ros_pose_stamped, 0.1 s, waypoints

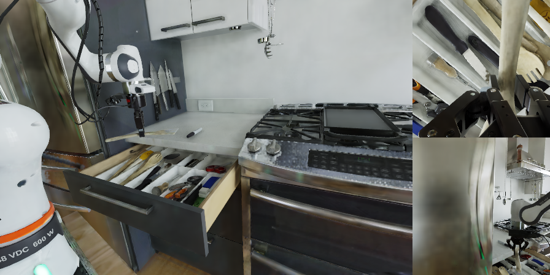R 445 268 69, -2 -1 -100, 58 82 -2, 27. Camera 13 -510 312, 69 64 -32, 66 -75 -8
pose: {position: {x: 0.4446, y: 0.2680, z: 0.0694}, orientation: {x: -0.302, y: -0.953, z: 0.009, w: 0.010}}
gripper: {position: 0.0266}

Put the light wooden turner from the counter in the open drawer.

pose: {position: {x: 0.3820, y: 0.2345, z: 0.0460}, orientation: {x: -0.317, y: -0.948, z: 0.003, w: 0.003}}
gripper: {position: 0.0000}
